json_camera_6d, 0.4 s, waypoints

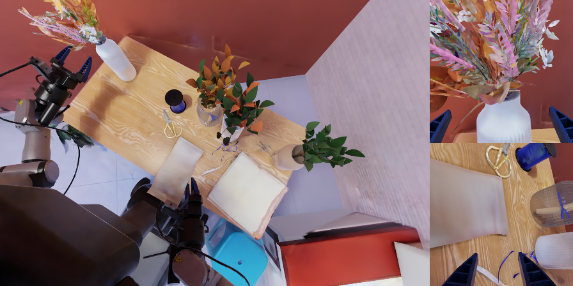R -99 168 697, -13 -67 73, 48 -69 -54, 40. L -543 -356 679, 52 -85 5, 85 51 -11, 95. Camera 850, 0 -20 -98
{"right": {"position": [-0.099, 0.168, 0.697], "rotation": [-0.869, -0.277, -0.411, 0.477, -0.691, -0.544], "gripper": 0.040}, "left": {"position": [-0.543, -0.356, 0.679], "rotation": [-0.063, -0.100, -0.993, 0.851, 0.514, -0.106], "gripper": 0.095}}

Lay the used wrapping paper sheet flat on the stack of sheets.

{"right": {"position": [-0.119, 0.224, 0.713], "rotation": [-0.927, -0.113, -0.358, 0.337, -0.670, -0.662], "gripper": 0.041}, "left": {"position": [-0.543, -0.356, 0.679], "rotation": [-0.063, -0.102, -0.993, 0.851, 0.514, -0.106], "gripper": 0.096}}
